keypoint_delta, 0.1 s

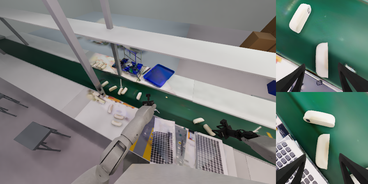R 689 822 199, -26 84 48, 88 0 47, 66. L 98 825 457, -3 84 55, 100 0 5, 67. Base. Camera 918, 0 80 60, 100 0 0

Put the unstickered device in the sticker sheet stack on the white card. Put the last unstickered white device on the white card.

R492527500503500508518500499 L502528503510502495501502502 B500500500
